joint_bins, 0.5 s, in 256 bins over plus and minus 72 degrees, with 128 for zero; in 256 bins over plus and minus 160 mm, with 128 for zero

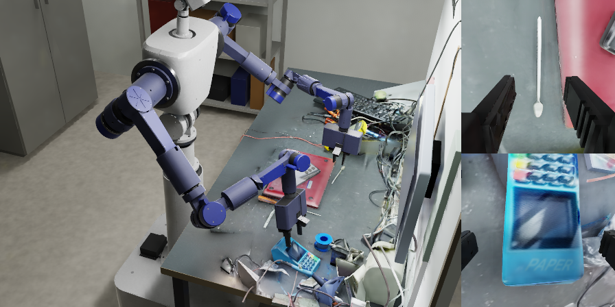R joints -40 75 32 -88 26 104 62, 484 -224 91, 22 -23 -95, -20 -96 18, 82. L joints 31 82 -35 -66 -45 98 57, 541 275 90, 0 0 -100, -98 19 0, 30. Base. Head 0 58. Camera 717 -1449 1272, -29 77 -56, 94 35 0

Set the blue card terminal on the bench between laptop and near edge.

127 127 128 130 127 125 127 254 128 128 128 128 128 128 128 91 128 128 128 128 128
